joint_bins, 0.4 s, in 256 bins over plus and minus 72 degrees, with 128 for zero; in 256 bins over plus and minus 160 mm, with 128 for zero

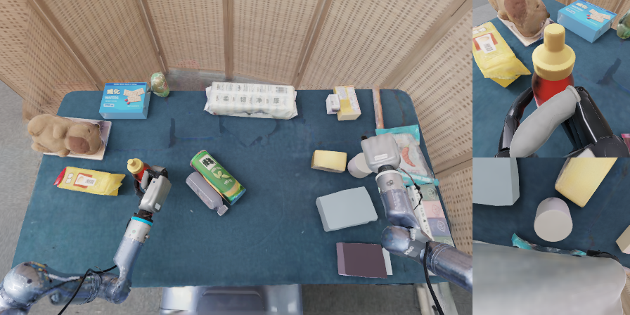R joints 45 -71 6 -79 -36 49 -50, 523 -422 138, 9 -24 -97, 93 36 0, 88, tips -33 82 128, -50 156 132, -43 84 83, -61 79 76, -73 80 61. L joints -43 -101 8 -74 58 84 101, 450 280 103, 56 57 -60, 73 -69 2, 54, tips 17 91 124, 34 139 142, 29 76 82, 46 81 73, 59 83 56. Camera 226 -9 858, 36 1 -93, 3 -100 0

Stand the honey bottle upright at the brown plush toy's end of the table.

128 128 128 128 128 128 128 250 128 128 128 128 128 128 128 128 128 128 128 128 128 128 128 132 106 130 169 128 123 120 32 128 128 128 128 128 128 128 128 128 128 128 128 128 128 128
